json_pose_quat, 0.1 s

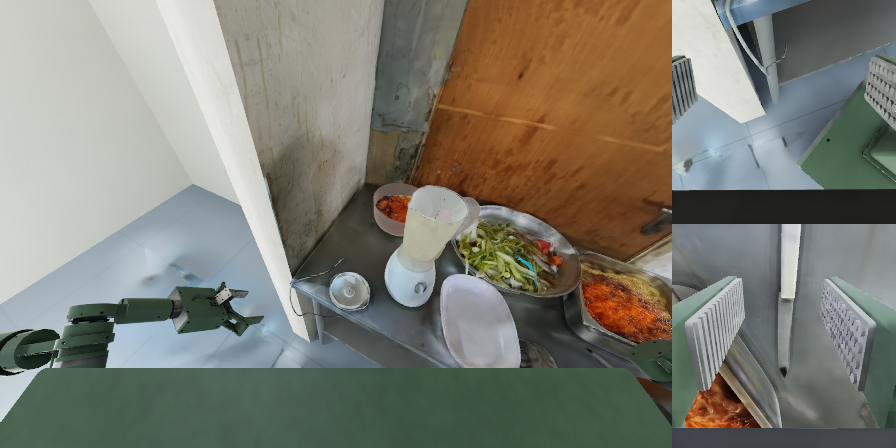R 188 -870 150, 0 -1 -100, -50 87 -1, 43. L 382 236 160, 37 -44 -82, -77 -64 0, 85. Base. Head 0 48. Camera 113 -1 804, 68 0 -74, 0 -100 0
{"right": {"position": [0.188, -0.870, 0.150], "rotation": [0.000, -0.259, 0.966, -0.006], "gripper": 0.043}, "left": {"position": [0.382, 0.236, 0.160], "rotation": [0.125, 0.864, -0.404, 0.272], "gripper": 0.085}, "base": [0.000, 0.000, 0.000], "head": [0.000, 0.836]}

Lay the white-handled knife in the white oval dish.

{"right": {"position": [0.189, -0.873, 0.130], "rotation": [0.000, -0.259, 0.966, -0.007], "gripper": 0.042}, "head": [0.000, 0.835]}
